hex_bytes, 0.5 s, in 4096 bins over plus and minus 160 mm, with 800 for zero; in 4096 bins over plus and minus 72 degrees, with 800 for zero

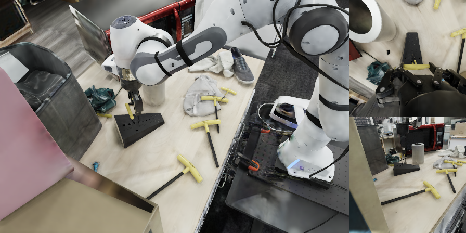R -148 688 590, -3 100 -2, 38 0 -92, 79. Camera 824, 0 79 62, 100 0 0

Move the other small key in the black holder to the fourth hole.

7FD7FA7FF8008008002E3
